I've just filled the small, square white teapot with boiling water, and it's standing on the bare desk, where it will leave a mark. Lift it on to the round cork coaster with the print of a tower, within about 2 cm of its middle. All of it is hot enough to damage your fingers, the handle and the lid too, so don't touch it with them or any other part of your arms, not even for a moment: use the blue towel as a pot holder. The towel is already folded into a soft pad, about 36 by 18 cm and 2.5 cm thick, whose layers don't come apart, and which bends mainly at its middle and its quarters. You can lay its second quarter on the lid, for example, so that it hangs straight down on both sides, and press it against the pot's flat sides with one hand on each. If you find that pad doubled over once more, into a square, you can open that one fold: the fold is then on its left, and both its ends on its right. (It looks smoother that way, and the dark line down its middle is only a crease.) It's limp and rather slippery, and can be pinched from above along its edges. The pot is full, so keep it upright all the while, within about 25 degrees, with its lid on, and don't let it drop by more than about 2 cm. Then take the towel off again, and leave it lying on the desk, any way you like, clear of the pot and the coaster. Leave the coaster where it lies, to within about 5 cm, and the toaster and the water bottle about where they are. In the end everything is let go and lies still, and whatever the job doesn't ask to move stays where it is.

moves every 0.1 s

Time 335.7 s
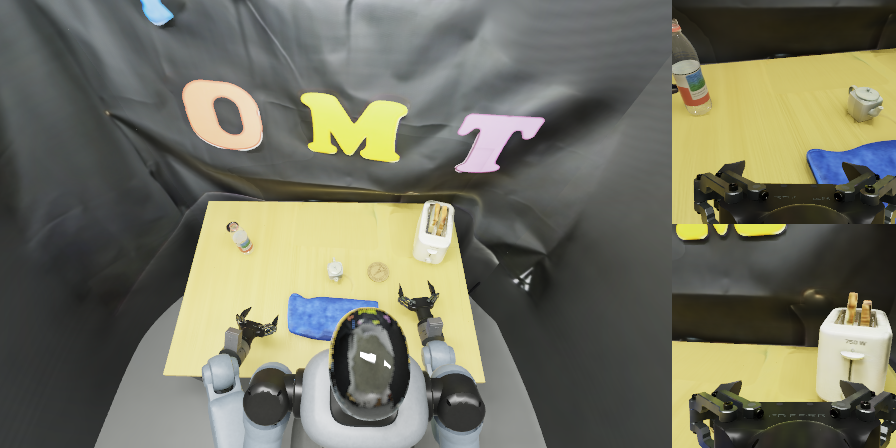C559 R570806376491529595600501509103e583786213 L435809352524555580596498472104e446776204

R496500498500490487460 L502500502502512510460
R493501495499480474460 L504501503505524521460
R493501493499476469460e576478509 L504504502505528525460e440474506
R491500493499476470470e573475514 L505505501504528524469e444474510
R489501492500475470482 L505505501504528524481
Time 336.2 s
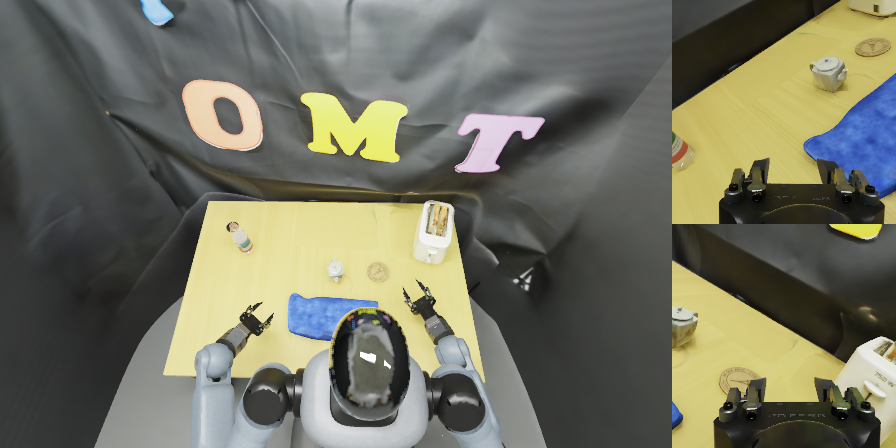C559 R564807373472537589580458543049e610777218 L439809354535561571569535437050e424767207

R489501491500475470491 L504505501505528524491
R489502491499476470500 L505505501505528524500
R488502491500476469500 L505505501505528524500
R487502490500475470500 L506505501505528524500
R486503489499476470500 L506506501505528524500
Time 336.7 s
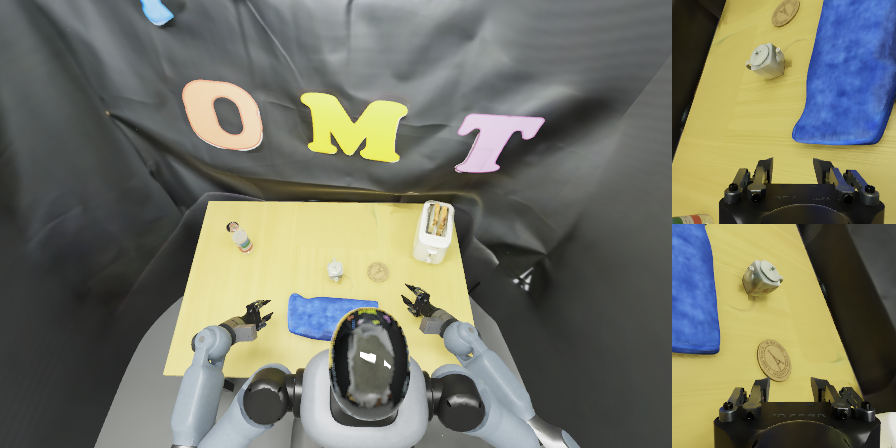C559 R558811366462556573521428566044e637762235 L444811354538572558508560420045e404757217

R486503490500476470500 L507506500505528524500
R483503489500475471500 L508506500505528524500
R485504489500475470500 L509506500505528523500
R485503489500475470500 L509506500505529524500
R483503488500475471500 L509507499505528524500
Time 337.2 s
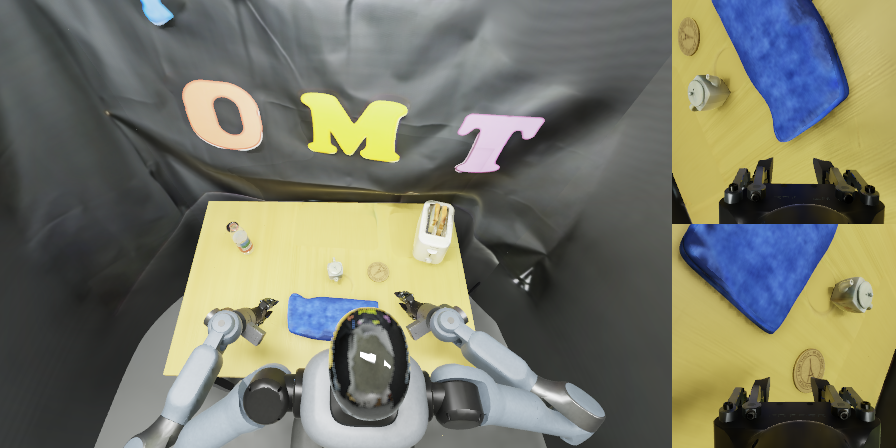C559 R553816358470577557451437560044e646756261 L447816353529584547443554438045e389746232

R481503489501476471500 L510507499505528524500
R479505489500476471500 L511509498505529523500
R478505488500475472500 L511509498505529523500
R480506488500475472500e477519565 L510510497505528524500
R480508487500475471500e494443624 L511510497505529524500
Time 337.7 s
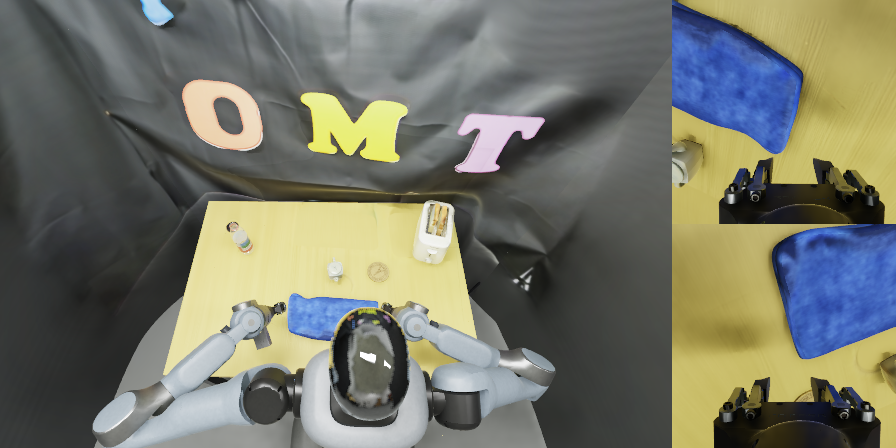C559 R544821350490587549408474528044e635768289 L450822352512589544404521483045e378732254

R482511490500479476500 L511513496503527522500
R492516489499481475500e464388645 L510515496502524520500
R499525490499487479500e459414610 L508522496500513511500
R506529495500493484500e462444572 L506528496497504503500
R505530497500498492500e473479534 L502532497496500501500
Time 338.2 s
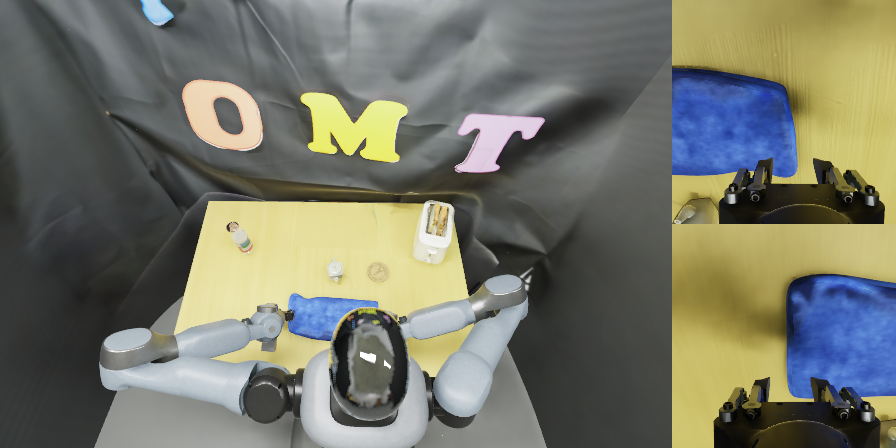C559 R538831344501589546401497509044e622743331 L454832351504591542400501509045e378714286

R495528494498500498500 L502531499496500501500
R496516496 L501519499
R498505499 L498507500
hold
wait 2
R500503500 L499503501
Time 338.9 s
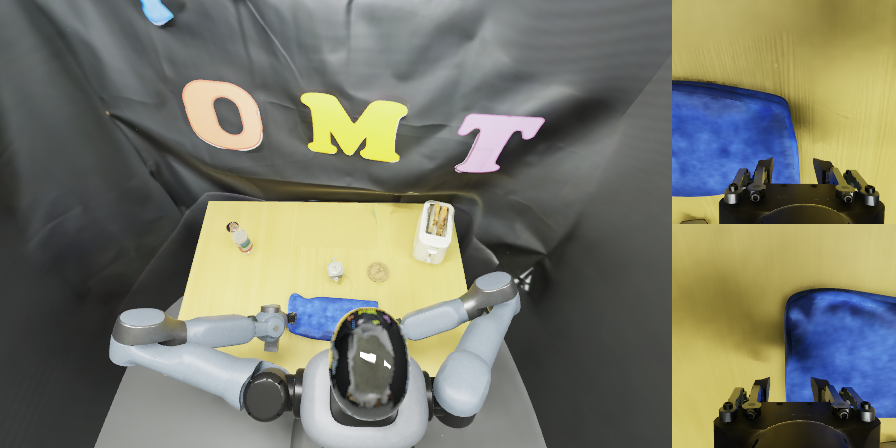C559 R537837342503590544400498509044e618744334 L455839350504592539400500510045e381712297

R501505500500499501500 L499505501
R502507499 L499506501501500501500
R503506500e498492504 L500505501
R501506500e495492507 L500506500
R500505502 L499506501
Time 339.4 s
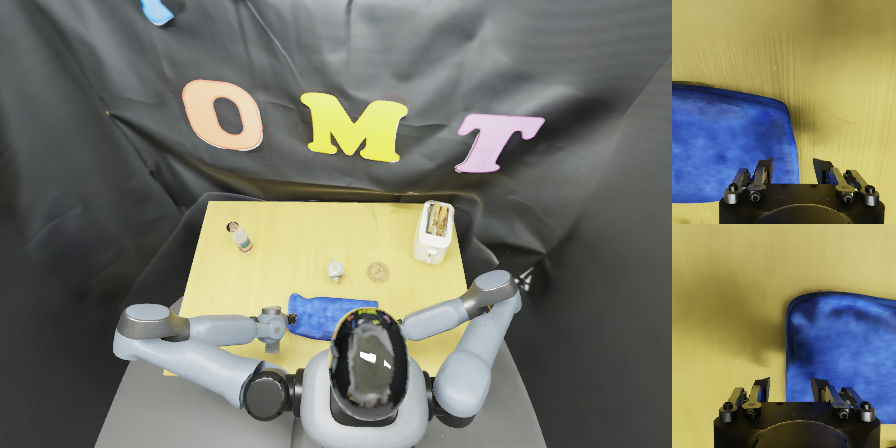C559 R538840342501590544400497509044e618742335 L454841350503592540400500509045e382712300

R501506500 L499506501
R500505500 L500504501
R500505500 L500504501
R500506500e496497504 L500505501
R500507499e495497505 L500506501
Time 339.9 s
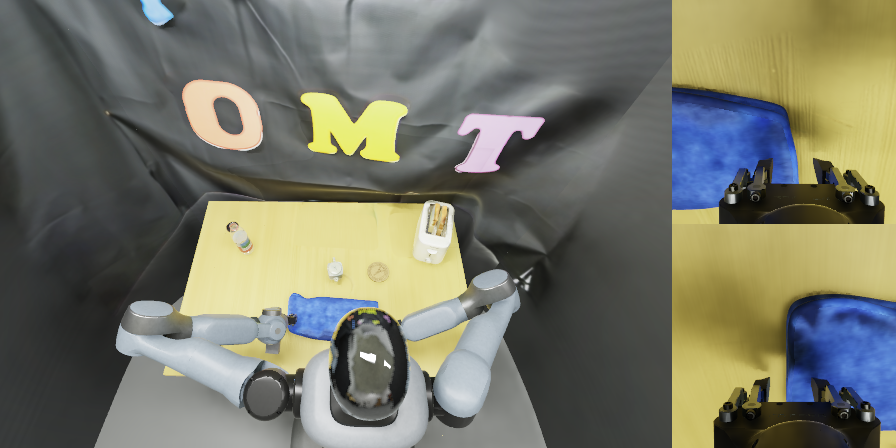C559 R538842342501590544400497509044e617743335 L454844351503592540400500509045e382713302

R500500500 L500500500
R500500500 L500500500
hold
hold
R500501500500500500460 L500500500500500500460
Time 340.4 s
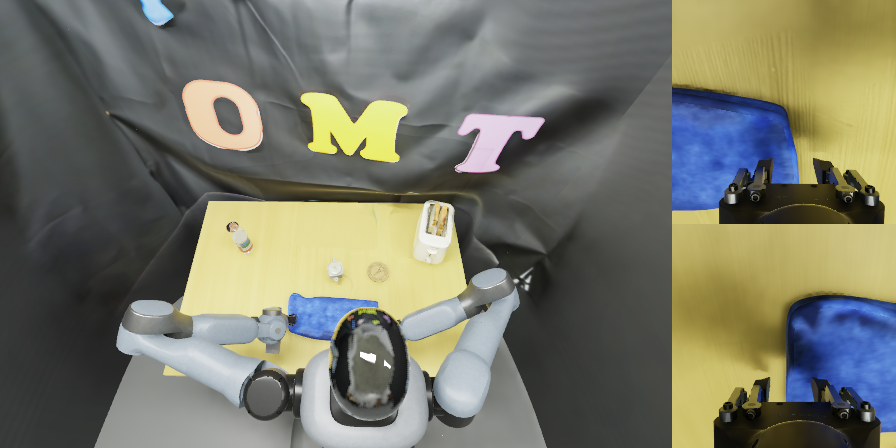C559 R537842342501590545400497509038e617742336 L455844351503592540400500509039e383713303

R500501500500500500460 L500500500500500500460
R501501499500500500468 L499501499500500500467
R501501499500500500487 L499501499500500500486
R502500499500500500491 L499500500500499500490
R502500499500500500491 L499500500500499500490
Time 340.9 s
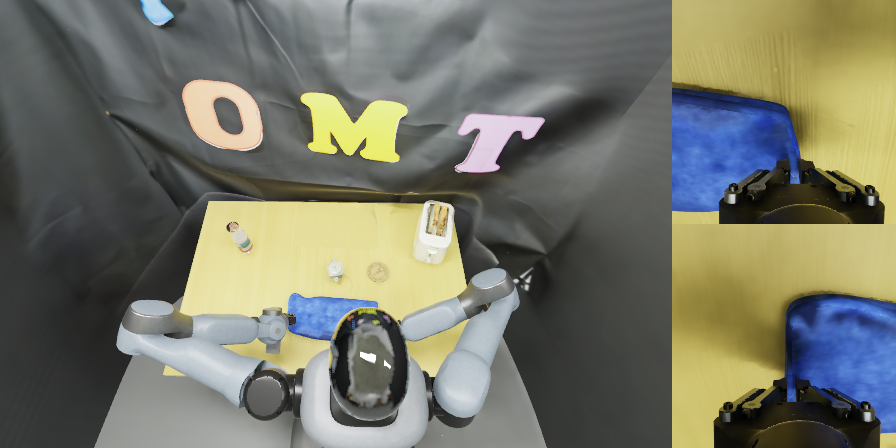C559 R537842342500589545400496508009e617742336 L455844351504591540400500509010e383713303

R502500500500500499491 L499500500500500501490
hold
hold
hold
hold
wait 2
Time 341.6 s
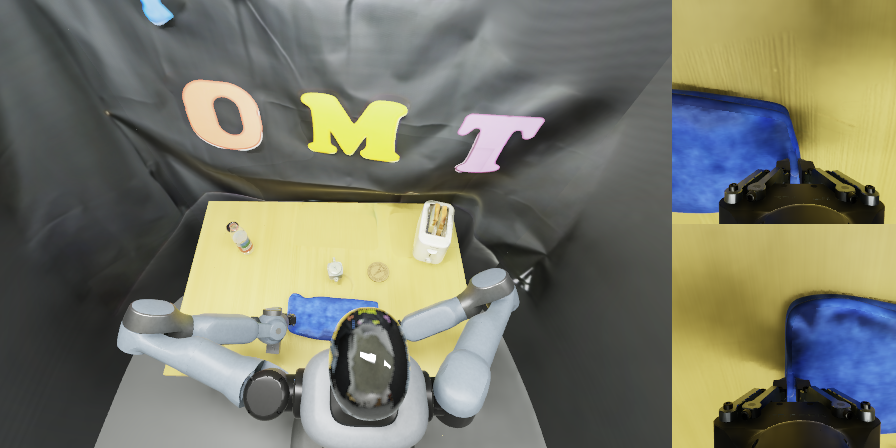C559 R537842342501589545400497508009e614740338 L455844351504592540400500510010e383713304

R500488500499501495491 L499488500500500505490
R500476500498502489491 L500476500501500509490
R495459505498501486491 L505460503502500513490
R491449509499500486491 L508450502502500514490
R492440523502497489491e451413523 L510444508502500509491
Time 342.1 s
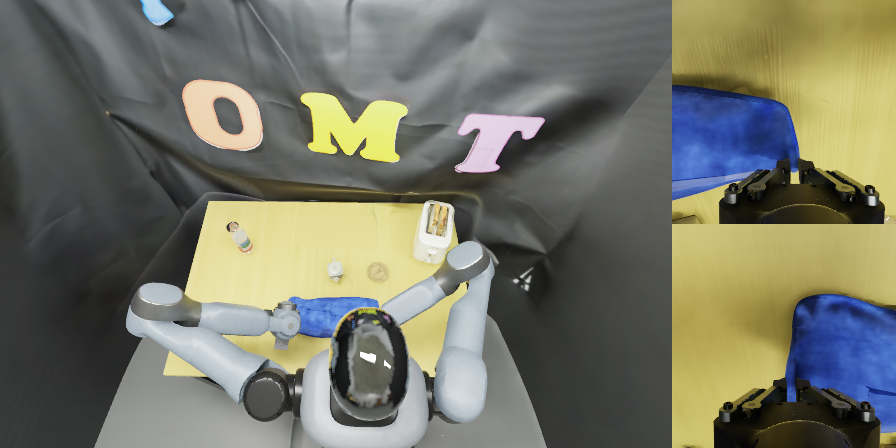C559 R537826342520589540402518510009e596721349 L454828351485590540402480507010e388707312

R491439526502495494491e479427503 L509444508501499504491
R490441536502494498491 L504446520502497501491
R489444543502493500491 L502451526502496499491e499473485
R489453555502494501491e513457484 L498460538502495499491e504474492
R488460564502494501491e505459485 L496468546502495499491
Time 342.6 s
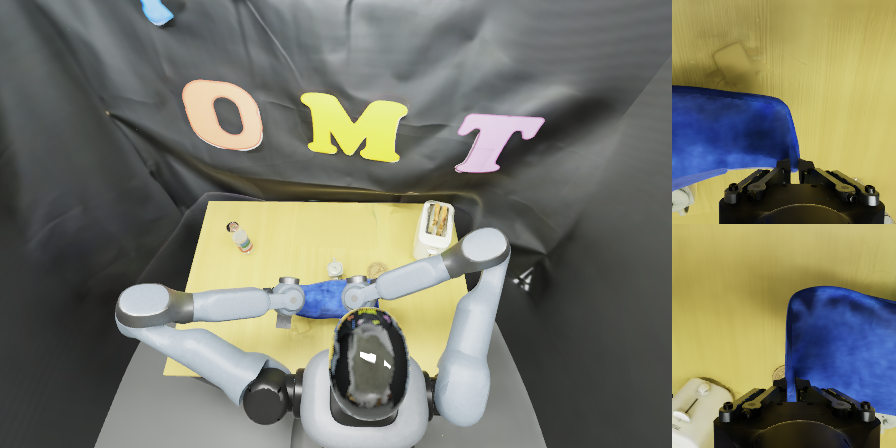C559 R533800362521588542403523499009e596695346 L452805362479590538403477499010e389695308

R488471570502494501491 L495480550502494499491
R488481570502494501491 L496489550502494499491
R488492563502495500491e487489501 L496500546501495499491
R489499558501496500491e482491503 L496507543500495499491e517492520
R492503545501497500491 L496511533500496499491e515495518
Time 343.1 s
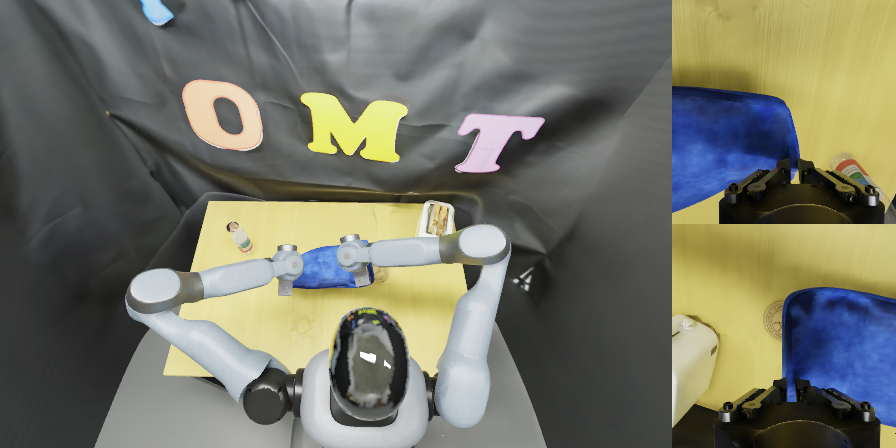C559 R528795392517588545403524490009e593688345 L449803385476590537403479489010e395691315

R495506535501498500491 L496511526
R494506516 L499508512
R495501506 L501503504
R495499501 L503501500
R494499500 L503500500
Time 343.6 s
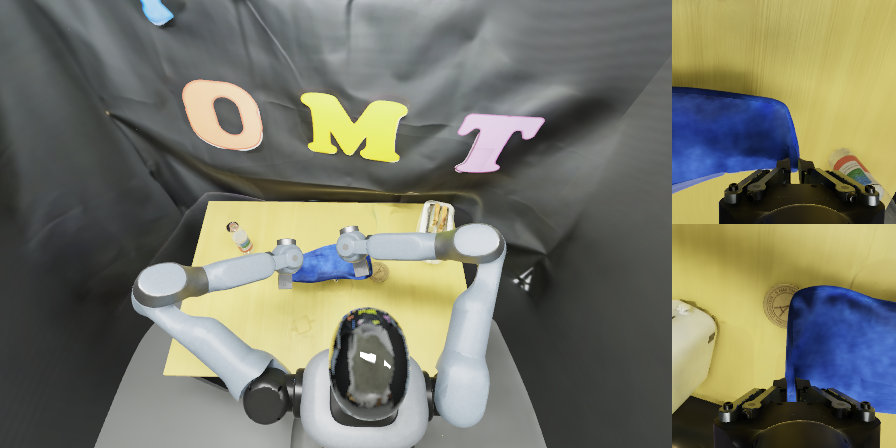C559 R528796398517587545404525490009e591690346 L447806390476590537403479487010e397691318

R494499500 L504500500
R494499500 L504500500
R495499500 L503500500
R496499500 L502500500
R498500500
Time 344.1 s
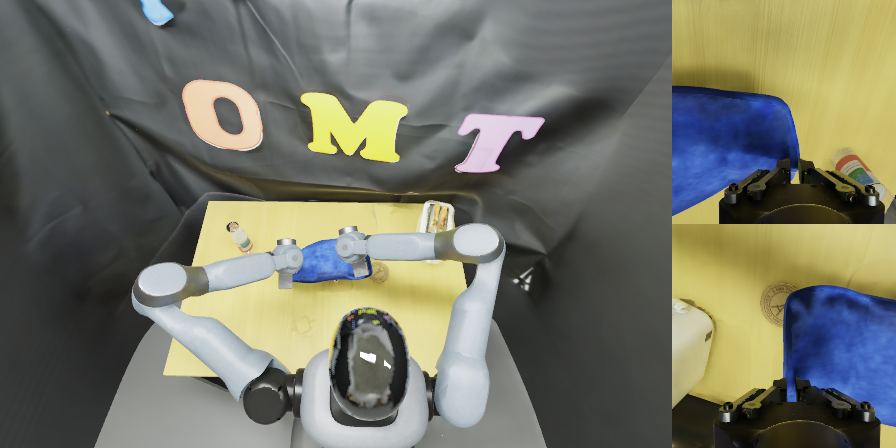C559 R527796398516587546404524488009e591690346 L448806390476590537403479488010e397691318

hold
hold
hold
hold
hold
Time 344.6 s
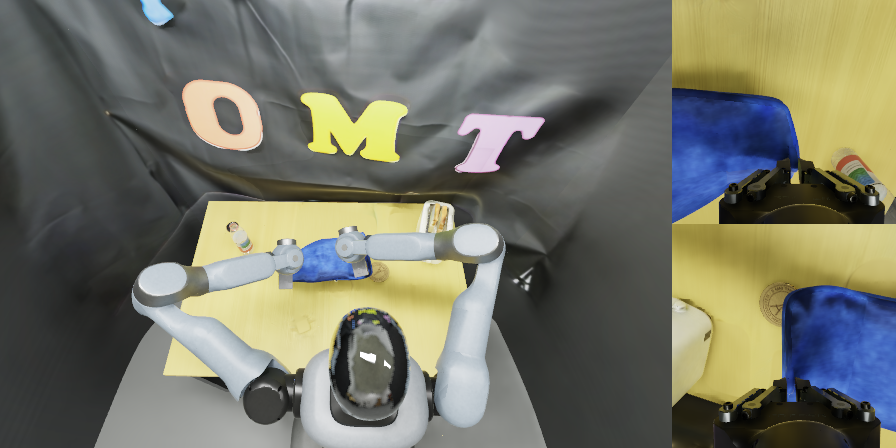C559 R526796398516587546404524488009e590690346 L448806390476590537403479488010e397692319

R499500499 L502516499500500499491
R498500499501500499491 L505532499
R496501499502500497491 L503546496498499497491
R495502499501500495491 L502549498499499496491
R496504500500500495491e479495504 L500549500500499496491
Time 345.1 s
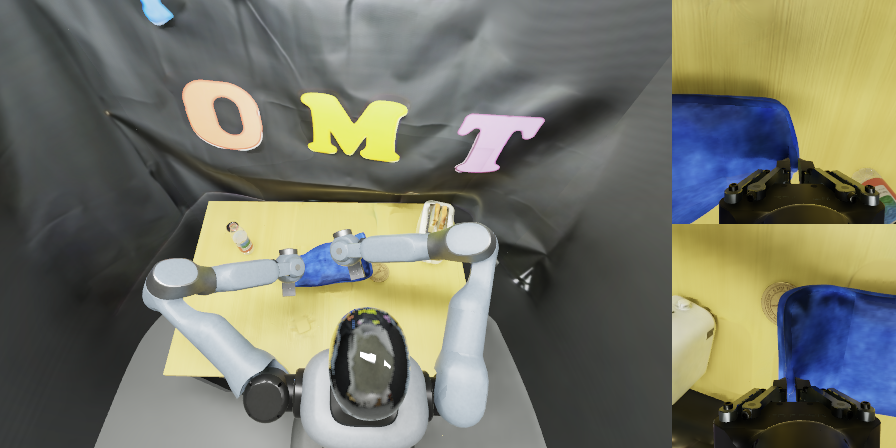C559 R525797398520586547405529488009e586690347 L451823390481591538402485488010e399699324

R497505501500500495491e480495503 L502548499500500496491
R498507502 L502542499500499494491
R498510501 L503538499499499492491
R499511501 L501528500500499492491
R498510501 L499520500501499493491
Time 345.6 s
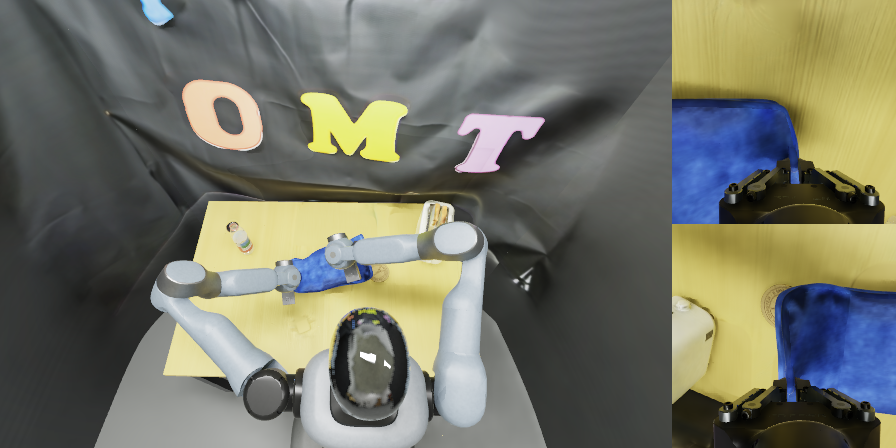C559 R524801398523585547406532488009e580690349 L455841390493592539401498488010e399708327

R499506501 L498510500500499496491
R500502500 L496504500
L497501501
L498501501
L498500501
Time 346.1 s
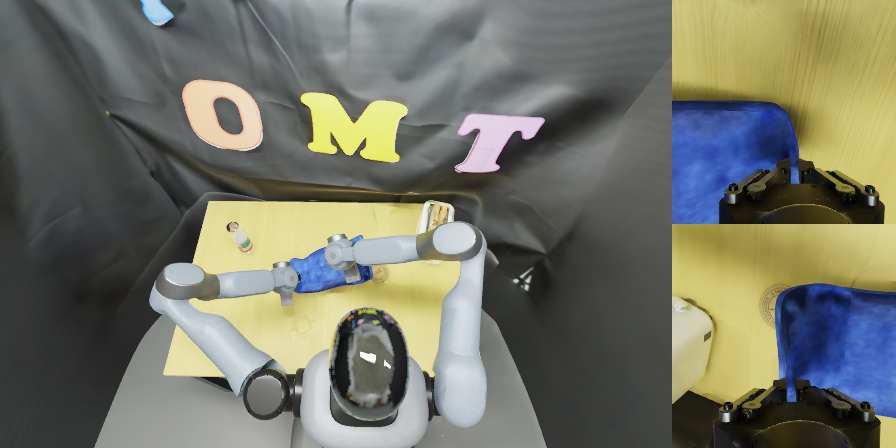C559 R524802398523585547406532488009e580691349 L455843390495592539401500488010e398709326

hold
hold
hold
hold
R504512501500500508491 L499501501
R509524502499500515491 L499503501501501500491
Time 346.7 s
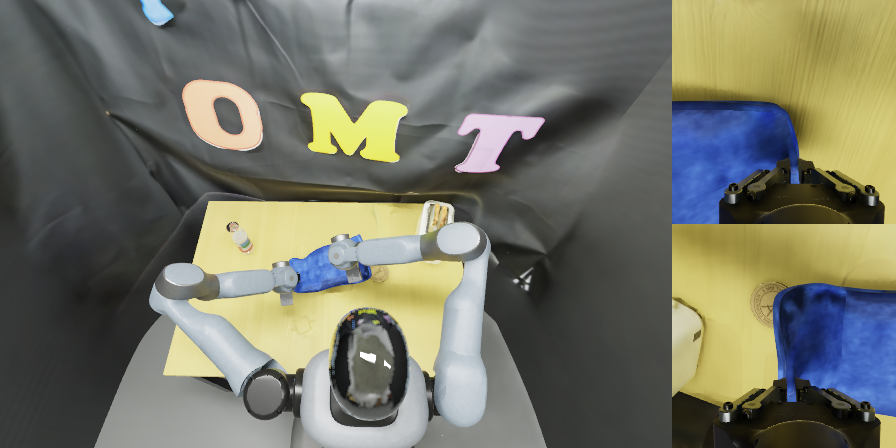C559 R524805399516586548404524488009e586693348 L454843390495592539401500488010e397710326

R517533498497501519491 L499503501
R513535497497500522491 L499503499
R510537496497501525491e563539479
R506538495497501527491e560544475 L500502500
R500538495496501528491 L501501500
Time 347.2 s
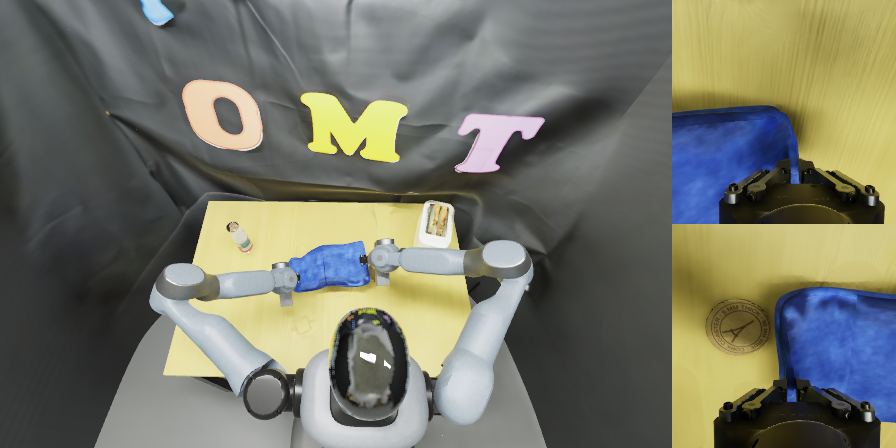C559 R526822399476587543403479487009e614709340 L454844390495592540401500488010e397710326

R497536496496500527491 L502501500
R495531498497501524491 L504500500
R494528498497501521491 L505500500
R494519499498501516491 L504500500
R498513501499501511491e508522491 L503501499
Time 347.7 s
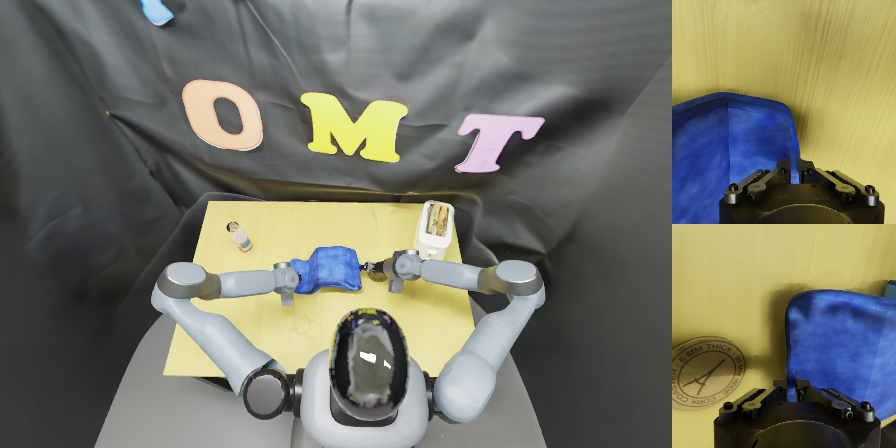C559 R521834397444574538418444489009e626724333 L455844390495592540401500488010e398710327

R499506502500501505531e504513495 L501501499500500500531
R502504500499501501531 L501500500500500500531
R501500500500500500525 L501500500500500500525
R501500500500500500508 L501500500500500500508
hold
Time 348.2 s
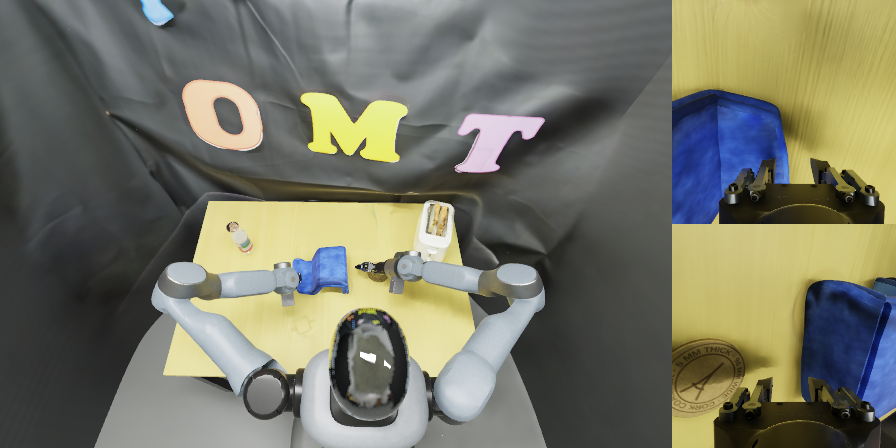C559 R521835398443572538419442489038e627726331 L455844390495592540401500488039e398710326

hold
hold
hold
R510489499490508505500 L499482499495494494500
R519478498480516510500 L498464499491487487500
R519478503479518512500 L499463507491482482500
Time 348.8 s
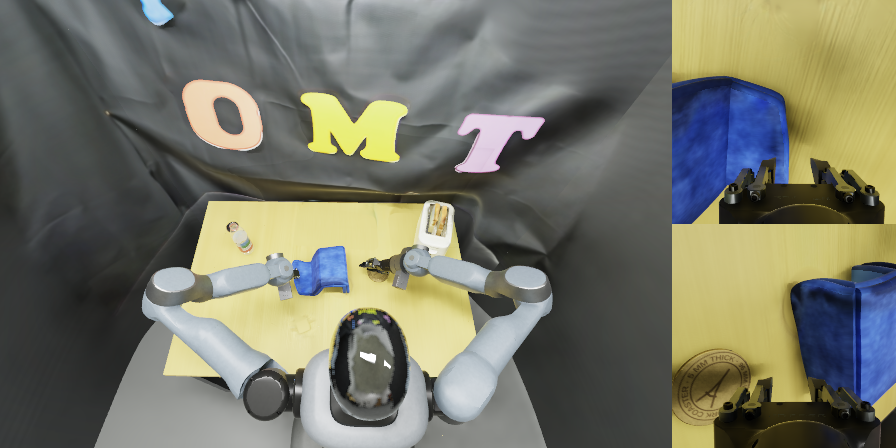C559 R525829397441574532425435513039e630725328 L456836389503595530404511475039e394708321

R513486503479518512500 L501478505489480480500
R509496501478518511500 L500488504487478480500
R507500503478518511500 L501489507488478481500
R505503502478518512500e501515497 L503492506488479481500
R505504503478518512500e500517497 L503495504487479480500
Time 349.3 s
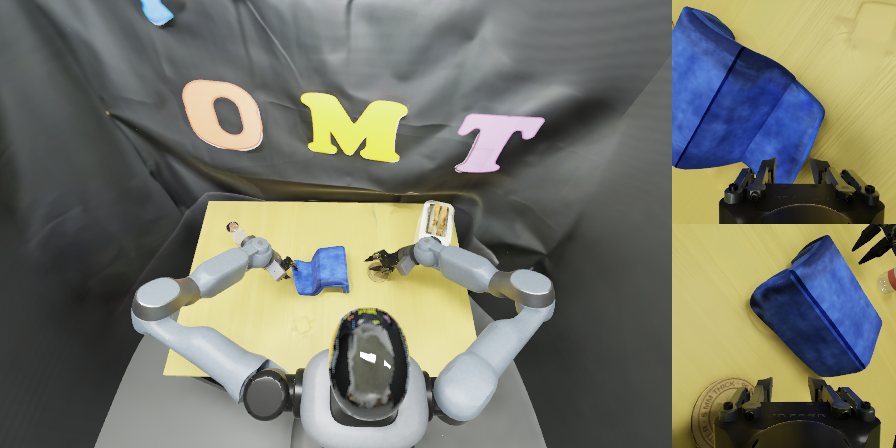C559 R527826397435572522452438562039e632728326 L461828390531594514430533437039e388710313

R504505503477518512500 L503497505487478480500
R504505504478518511500 L503498505487478481500
R500506503478518511500 L505500504487478480500
R498508501477518511500 L505502504487479480500
R493511501477518511500 L506507503487479481500
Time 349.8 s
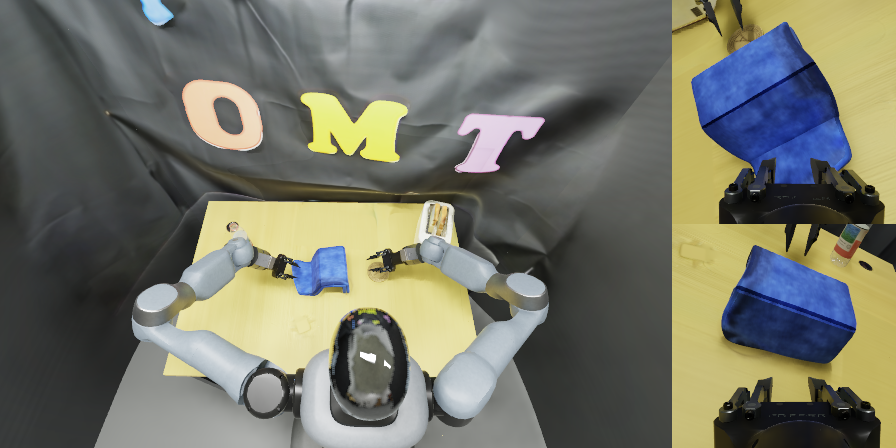C559 R527827399426566515489467594039e631735326 L466826392561579511474533409039e387716311

R490513501477518512500e494526499 L509509504487478481500
R493510500487510507500e496519498 L511512502486478480500
R499506500497503501500 L512514502486479480500
L505511501492488490500
L500506500498497498500
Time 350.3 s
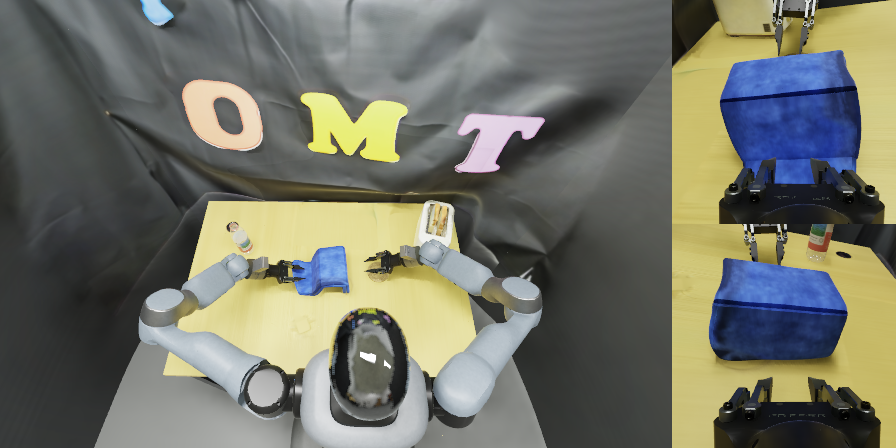C559 R524830399423563514503482598039e629740326 L471830394577561519511517402039e387724312

L499499503
L499499502
hold
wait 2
R485502497500496499500 L513503500
R470504493500493499500 L528507500
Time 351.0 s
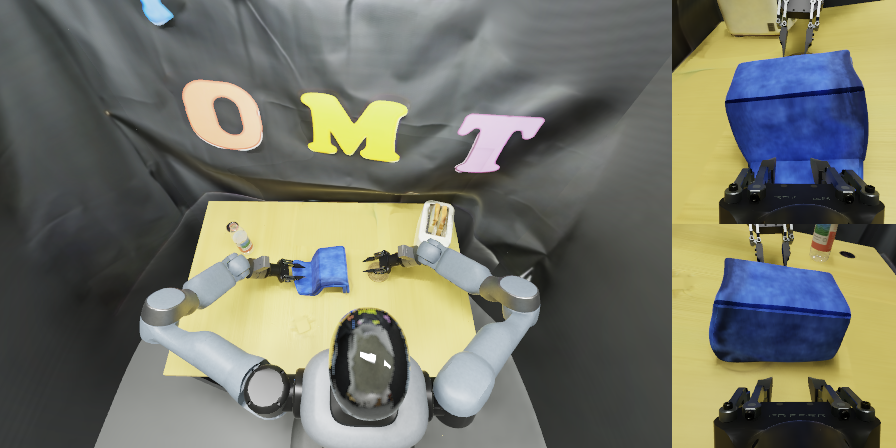C559 R520830398423563512500481598039e628741327 L473830396576561521512518402039e387724313

R467504492499493499500 L533507497
R475505495499495499500 L529505497
R480504498500496499500 L524503500
R482503498500496499500 L524502499e511495515
R486503498500497499500 L519502499e510494514
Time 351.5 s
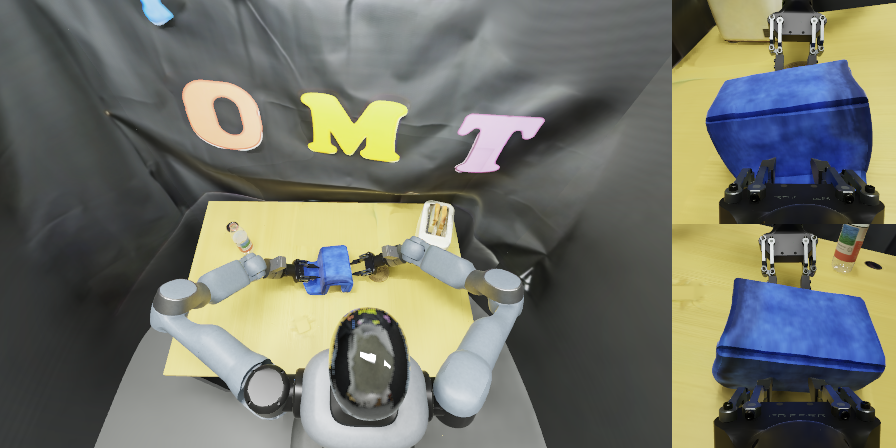C559 R508832396423564505491481598039e620743333 L486832396577561520512517402039e392725320

R488502499e494507503 L515501499
R489502498e495508501 L514500499
R486501497 L514500499
R484501496 L515499497
R485500494 L515498497
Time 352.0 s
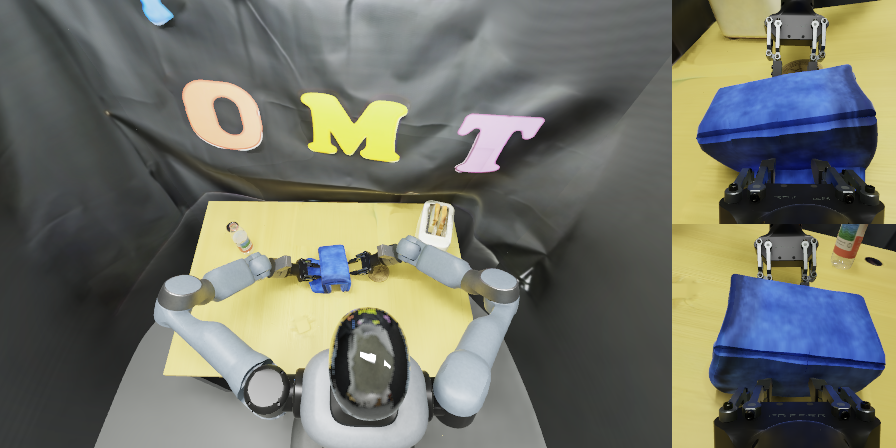C559 R506833397425566506492481598039e618744334 L489834398575562521513518402039e394724323

R484499492 L516497496
R482498491 L518496495500503498500e508495509
R481497491499498502500 L519495494500503498500e508494509
R481496490499497502500 L518494494500503498500
R483496489499497503500 L517493493500503497500
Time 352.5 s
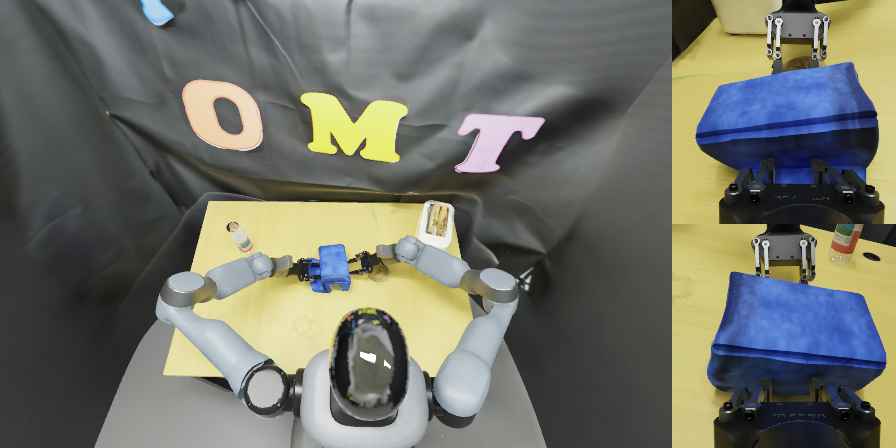C559 R506834398426567507493481598039e618744334 L489835399574563522514518403039e395723324

R485495489499497503500 L516493492500503497500
R486495489499497503500 L515493492500503497500
R485495489499497503500 L516493492500503497500
R485495489499497503500 L516493492500503497500
R485495489499497503500 L516493492500503497500
R485495490499497503500 L516493492500503497500
R485495490499497503500 L516492492500503497500
R485495490500497503500 L516492492500503497500
R485495490500497503500 L515493492500503497500
R485495490499497503500 L515493493500503497500
R488487489499497503500 L518484492500503497500
R491478490499497503500 L520475492500503497500
